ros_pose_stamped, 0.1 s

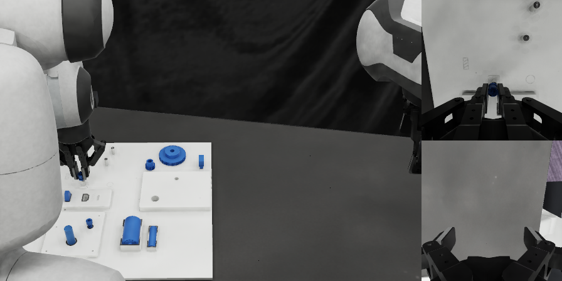R 335 -253 315, 2 -2 -100, -100 1 -2, 85. L 487 362 55, -1 0 -100, 10 -100 -1, 12. Camera -340 -7 908, 74 8 -67, 10 -99 0
right_pose: {position: {x: 0.3352, y: -0.2533, z: 0.3151}, orientation: {x: -0.705, y: 0.709, z: -0.014, w: 0.002}}
right_gripper: {position: 0.0850}
left_pose: {position: {x: 0.4865, y: 0.3616, z: 0.0549}, orientation: {x: -0.999, y: -0.049, z: 0.005, w: 0.002}}
left_gripper: {position: 0.0121}

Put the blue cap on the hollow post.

left_pose: {position: {x: 0.4874, y: 0.3600, z: 0.0526}, orientation: {x: -0.999, y: -0.051, z: 0.004, w: 0.000}}
left_gripper: {position: 0.0000}
